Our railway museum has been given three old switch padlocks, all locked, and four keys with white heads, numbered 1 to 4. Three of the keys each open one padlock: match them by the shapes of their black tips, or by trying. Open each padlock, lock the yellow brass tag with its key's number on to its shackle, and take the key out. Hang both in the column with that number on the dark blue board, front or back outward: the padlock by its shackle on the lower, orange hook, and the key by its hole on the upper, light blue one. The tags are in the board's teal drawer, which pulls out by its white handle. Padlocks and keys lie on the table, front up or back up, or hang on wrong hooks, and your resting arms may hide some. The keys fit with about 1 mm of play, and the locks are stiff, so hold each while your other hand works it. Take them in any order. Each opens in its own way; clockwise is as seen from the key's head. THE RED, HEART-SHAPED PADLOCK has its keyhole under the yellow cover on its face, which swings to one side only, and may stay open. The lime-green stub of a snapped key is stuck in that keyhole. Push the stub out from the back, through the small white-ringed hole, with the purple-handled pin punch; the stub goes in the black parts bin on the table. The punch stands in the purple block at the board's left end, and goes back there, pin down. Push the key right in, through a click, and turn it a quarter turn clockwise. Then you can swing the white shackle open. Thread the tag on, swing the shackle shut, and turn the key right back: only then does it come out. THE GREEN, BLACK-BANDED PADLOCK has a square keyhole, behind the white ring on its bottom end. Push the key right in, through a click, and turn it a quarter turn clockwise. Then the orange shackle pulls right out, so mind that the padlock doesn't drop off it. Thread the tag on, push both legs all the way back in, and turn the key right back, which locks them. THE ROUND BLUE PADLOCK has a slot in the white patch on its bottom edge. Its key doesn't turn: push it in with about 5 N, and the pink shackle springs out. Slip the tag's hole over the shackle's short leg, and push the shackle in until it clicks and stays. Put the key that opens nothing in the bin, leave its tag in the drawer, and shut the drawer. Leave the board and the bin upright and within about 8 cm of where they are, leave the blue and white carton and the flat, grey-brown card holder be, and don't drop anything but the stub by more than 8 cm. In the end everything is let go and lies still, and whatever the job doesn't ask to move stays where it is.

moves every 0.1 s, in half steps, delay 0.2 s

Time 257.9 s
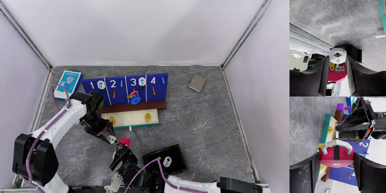C562 R473685284429542556473409532066 L462692295528590466551516584034

hold
hold
hold
hold
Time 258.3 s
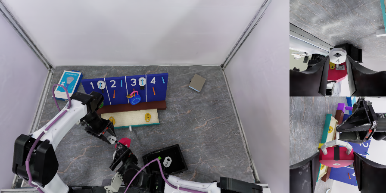C562 R473685284429542556472410533066 L463692295528590467551516584034

hold
R498496500 L503500497
L507500496
L511498493
L513496493
L509498494
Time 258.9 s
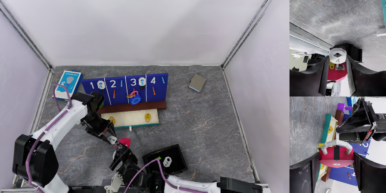C562 R473685284429542556472410533066 L464692294528590467551515584034

L503500497
hold
hold
hold
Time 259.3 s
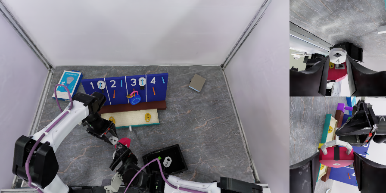C562 R473685284429542556472410533066 L465691294528590467551515584034

L505500497
L511496493
L514494491
L516492490
L516492490
L516492490
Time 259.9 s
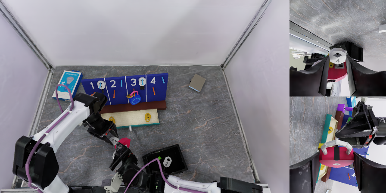C562 R473685284428542556472410533066 L466691293528590467551515584034

L515492493
L509494496
L509496494
L509496494
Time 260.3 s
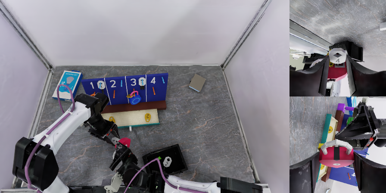C562 R473685284429542556472410533066 L467690293527590467551516585034

L509496494
L509496494
L507496494
L507496494
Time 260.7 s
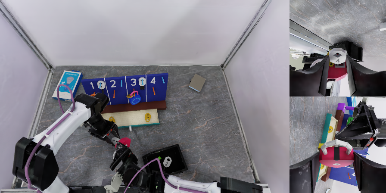C562 R473685284429542556472410533066 L468690293527591468550515585034

L507496494
L505496495
L504496493
R498498499 L505496495
L504496493
L505496495
L505496495
L505496495
L505496495
L505496495
R496496499488504509490 L503496495510496491490
R496494501475510516490 L501498498523488484490
R495490503464516521490 L500498500534482478490
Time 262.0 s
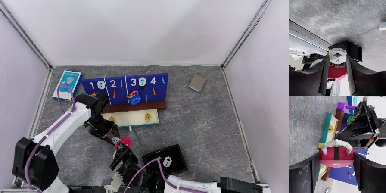C562 R474685284429543557472410533066 L468690293527591469550514585034

R496486507456520524490 L499496506539480473490
R497486513452524525490 L503498512540480470490
R500488516452524525490 L506500515540480468490
R502490518452526523490 L510500516540480468490
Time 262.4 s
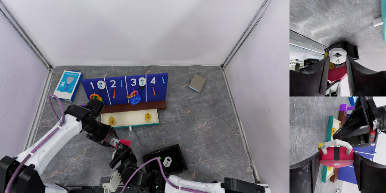C562 R472684283428545552486416553066 L467690291538592493541490591033

R503488520452526523490 L510498518542480468490
R505486521452528525490 L511496520544480467490
R505486523452528525490 L511494522545480465490
R506484525452528525490 L511492522546482467490
